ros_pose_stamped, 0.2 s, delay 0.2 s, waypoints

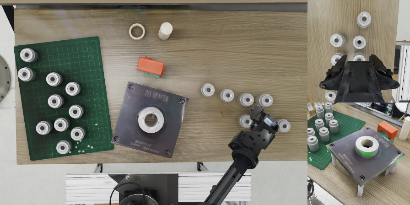R 220 -283 80, 0 -26 -96, -100 2 0, 44. Camera 311 2 866, -5 -5 -100, -1 -100 5
pose: {position: {x: 0.2202, y: -0.2829, z: 0.0801}, orientation: {x: 0.692, y: -0.709, z: 0.094, w: 0.095}}
gripper: {position: 0.0438}

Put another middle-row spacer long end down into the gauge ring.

pose: {position: {x: 0.2203, y: -0.2809, z: 0.0741}, orientation: {x: 0.691, y: -0.712, z: 0.091, w: 0.089}}
